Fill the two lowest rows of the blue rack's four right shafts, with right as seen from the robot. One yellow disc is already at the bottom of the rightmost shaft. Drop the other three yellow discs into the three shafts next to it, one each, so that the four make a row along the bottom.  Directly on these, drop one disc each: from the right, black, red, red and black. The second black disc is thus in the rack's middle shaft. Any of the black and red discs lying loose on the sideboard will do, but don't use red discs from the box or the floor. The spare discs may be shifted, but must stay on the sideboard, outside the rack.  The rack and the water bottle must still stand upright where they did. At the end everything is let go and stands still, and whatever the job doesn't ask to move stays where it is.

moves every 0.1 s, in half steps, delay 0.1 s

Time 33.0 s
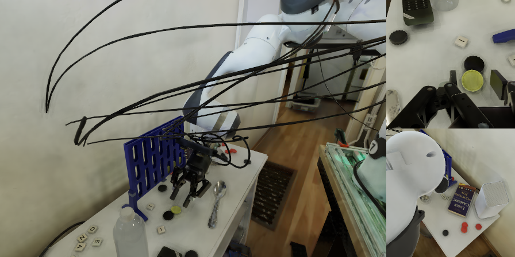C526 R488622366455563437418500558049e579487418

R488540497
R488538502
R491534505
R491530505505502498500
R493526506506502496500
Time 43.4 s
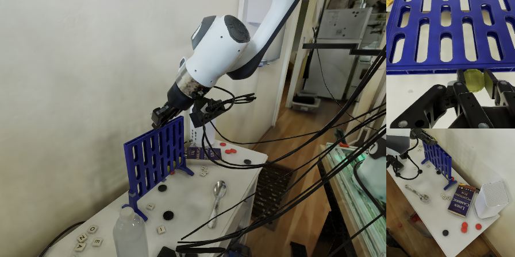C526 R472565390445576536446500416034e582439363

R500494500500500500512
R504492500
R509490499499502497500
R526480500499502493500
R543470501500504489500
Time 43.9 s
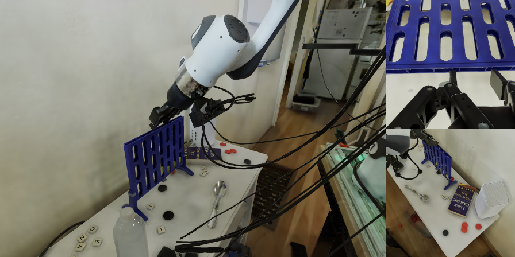C526 R471565391445576536445500417049e583439363

R572468509500504480500
R597466518498504473500
R618488533498504464500
R633508544497504457500
R645544558494502447500
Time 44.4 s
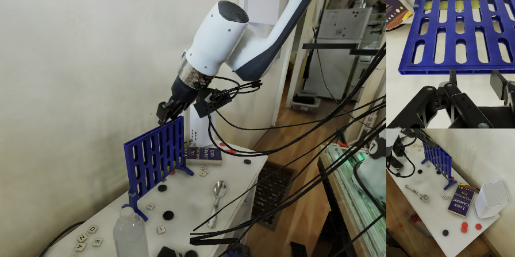C526 R480564394457583536442506419049e588436364

R650572566491498440500
R650588571486492435500
R645598573482488436500
R640602575476484435500
R637606576471482435500
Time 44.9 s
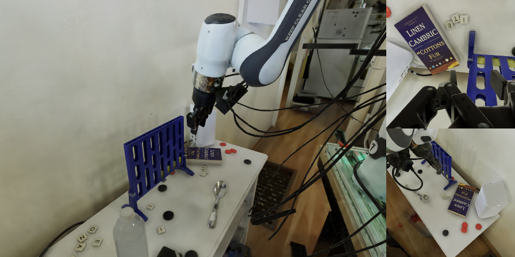C526 R506578408492595531447522418049e590436368

R632606574465476435500
R624606575461472433500
R622608572456470431500
R620610571451468431500
R618614566448468428500
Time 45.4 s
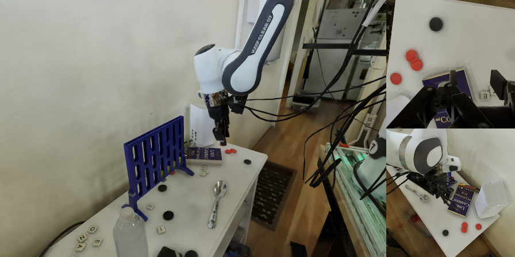C526 R534596423531594513470523407049e581445380

R614618564449468426500
R600612556456472431500
R585604550464474437500
R560580543475480452500
R541556537483484464500
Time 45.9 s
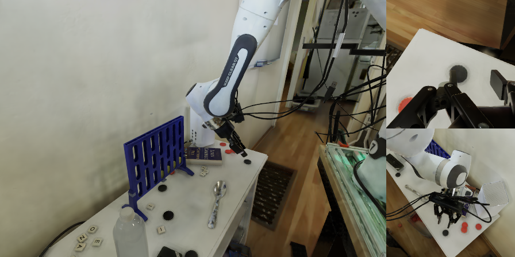C526 R556616432568573499493505400049e568467394

R520526530490490478500
R506504522495492487500
R499490517496494494500
R498484514498496495500
R500484511497496497500
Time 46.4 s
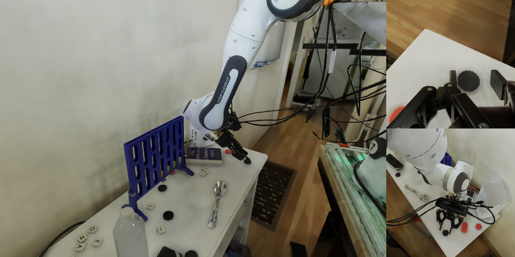C526 R560623435576566499497501400049e563478397

R503486508
R502490505
R502492501
R501496498
R500498496
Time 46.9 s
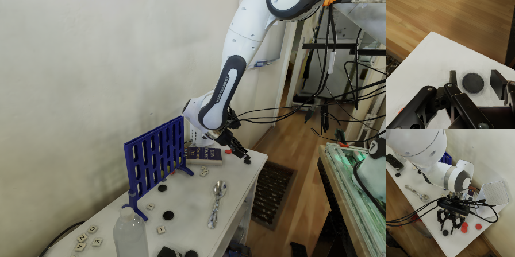C526 R560621437577564500500500400049e562478397

R500498496
hold
hold
R503506497
R508512497
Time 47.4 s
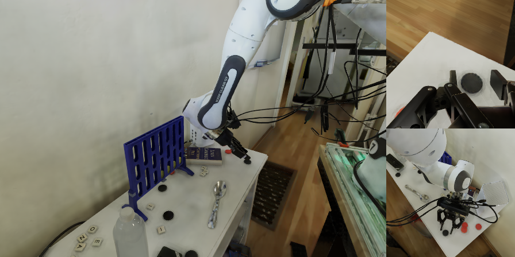C526 R560621437577564499499500400049e562479396

R511524494
R516534494
R516538494
R513540495
R508538497
R503536499
R497530501
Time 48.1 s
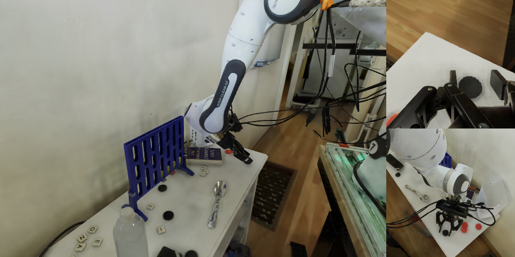C526 R563624435578563498499498400049e562481397

R497526503
R494524504
R494522504
R494522504
R494522504
R497518503
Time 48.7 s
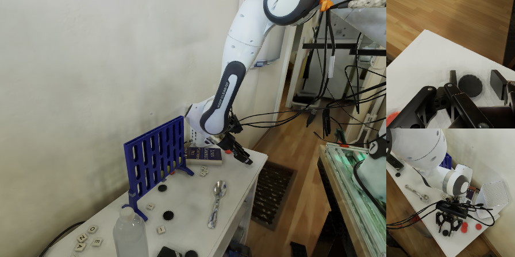C526 R563626435577563499499498400049e561481397

R499514502
R499508502
hold
hold
hold
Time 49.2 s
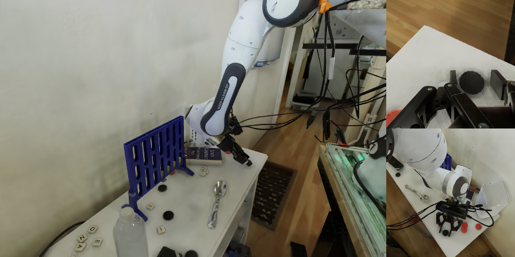C526 R563627435577564499499499400049e561482397

hold
hold
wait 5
R500502500500500500460
R500502500500500500460
R501502498500500500460
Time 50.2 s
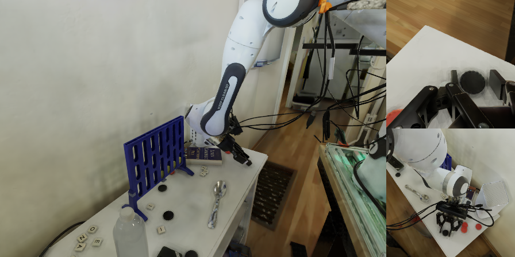C526 R562627436577564499499500400041e561482397

R502500496500500500463
R502494496500500500468
R502494496500500500468
R500490496500500500468
R498484495
R492480492500502504490
R487474490501502507490
R460446476506508527490
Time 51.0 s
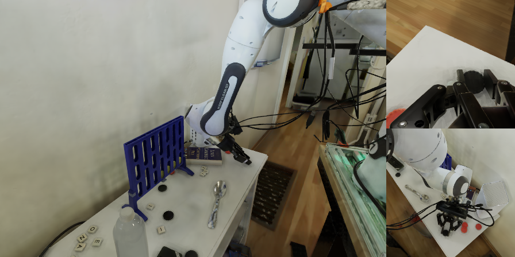C526 R562627436577564499499500400031e562481397

R436418462510512543490
R412380441514520563490
R408344421519526571490
R411320412522530575490
R421310405524532576490
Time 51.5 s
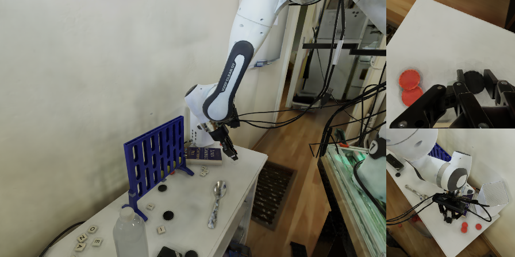C526 R544618434552585503490509401031e568466393

R431312401525534574490
R438320402524536571490
R440326402521534568490
R439330404520534565490
R435334407518530564490
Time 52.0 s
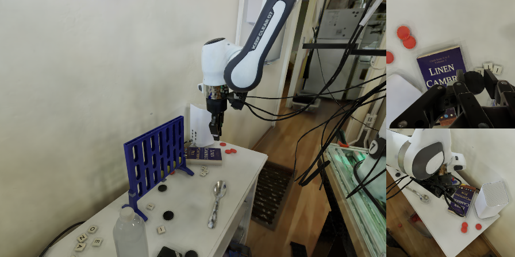C526 R522590423506599513465515408031e587440378

R432338414518526564490
R439356428516518559490
R447376440513512551490
R455408457509508541490
R458432471507506534490
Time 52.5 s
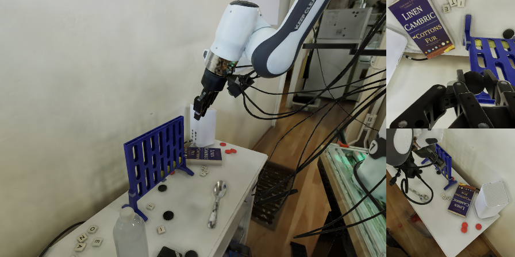C526 R503564411469592525449507414031e601431368

R454460487506504527490
R445480502506502522490
R440500513504504517490
R435518520502504512490
R446524518502504505490
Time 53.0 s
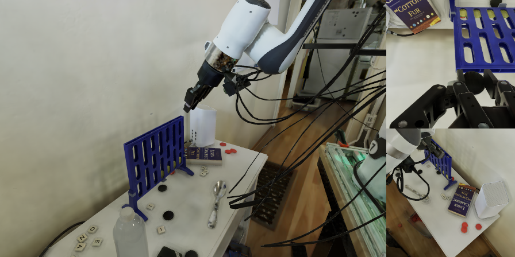C526 R494558409454584528448500415031e600432369

R455520513
R471510507
R483498504
R492490503
R497486503
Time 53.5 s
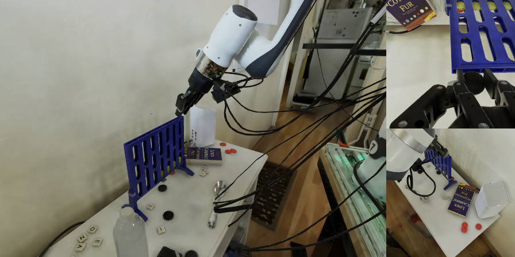C526 R488563410454584528447499415031e592435372

R499486502
R499486502
R502488501
R502488501
R504490502
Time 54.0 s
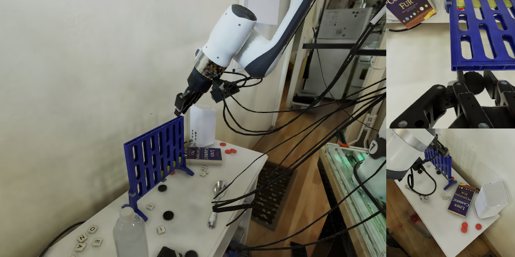C526 R487563411453584529447500415031e591435371

R504490502
R506492501
R506496501
R507500499
R509502499
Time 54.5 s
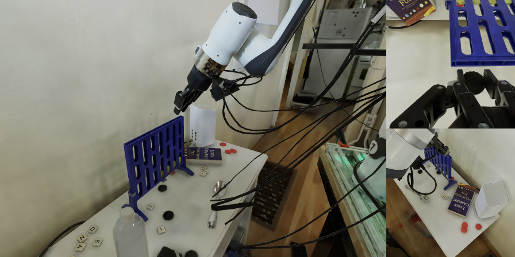C526 R486561411452583529447500415031e592435371

R507504499
R506502501
hold
hold
hold
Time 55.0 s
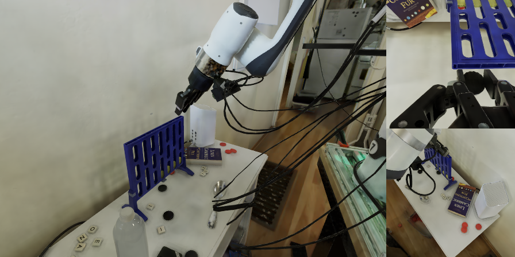C526 R488561411453583530447500415031e593435371

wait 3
R497502501
R497502503
R497512503
R497520503
R497524503
R491524505
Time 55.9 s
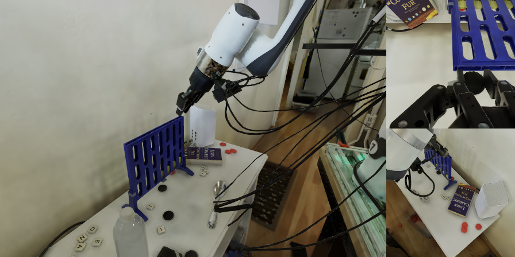C526 R489562410453583530447501415031e593435371

R483522508
R481522509
R479520508
R482520507
R482518506
